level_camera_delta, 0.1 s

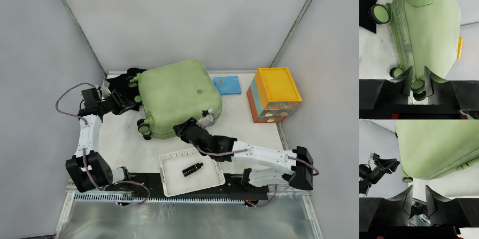R -27 712 361, -44 38 81, 62 78 -2, 28. L -264 731 504, 52 50 69, 64 -77 7, 28. Camera 956, -3 87 49, 100 3 0

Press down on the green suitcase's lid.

R528488512500483473501 L504505504508504469499
